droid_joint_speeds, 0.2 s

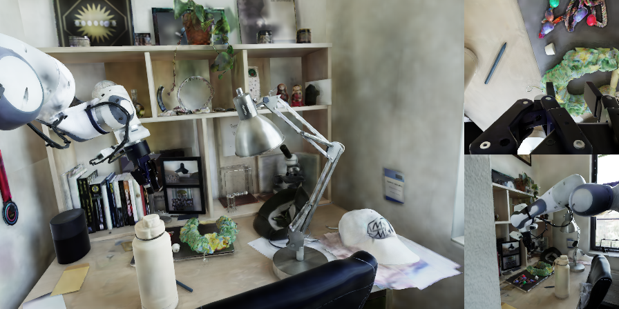R joints 30 40 -9 -68 -9 110 98, 717 247 256, 13 -22 -97, 95 30 6, 38. Camera 63 -385 523, 88 44 -19, 43 -90 -6

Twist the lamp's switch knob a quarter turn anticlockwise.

[0.06, -0.27, -0.15, 0.00, -0.24, -0.26, 0.03, 0.57]
